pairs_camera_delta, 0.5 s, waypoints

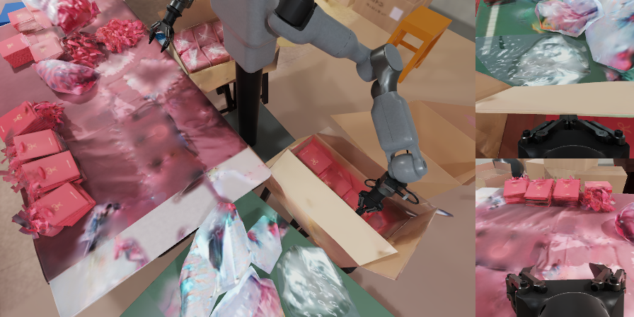R -393 -532 1148, -54 80 25, -74 -60 31, 89. L 464 231 953, -29 73 62, -67 -62 41, 0. Camera 1284, -2 -44 -90

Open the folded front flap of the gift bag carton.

L: position x=-56 y=+31 z=-44 rotation rx=+1.1 ry=-0.8 rz=-1.0
